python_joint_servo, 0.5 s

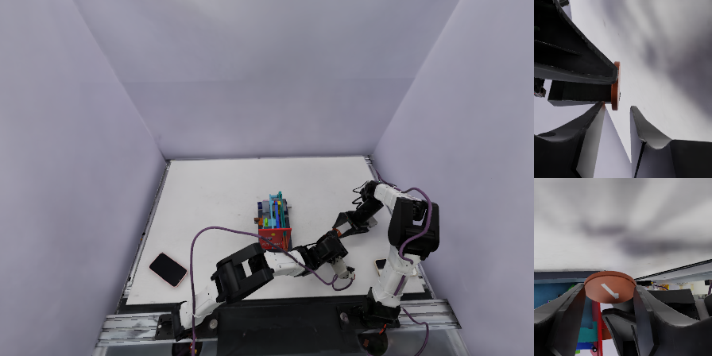R joints -12 119 80 -71 -23 56, 296 -273 52, -23 46 -86, -94 -32 8, 45. L joints -70 133 85 17 -11 87, 277 -240 62, 47 -72 -50, -21 46 -86, 26. Camera -55 41 878, 62 -2 -79, -4 -100 0
right.servo_j([-0.215, 2.085, 1.396, -1.244, -0.400, 0.984])
right.gripper.move(0.045)
left.servo_j([-1.220, 2.317, 1.479, 0.297, -0.191, 1.523])
left.gripper.move(0.026)

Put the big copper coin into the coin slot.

right.gripper.move(0.034)
left.servo_j([-1.207, 2.381, 1.566, 0.274, -0.180, 1.529])
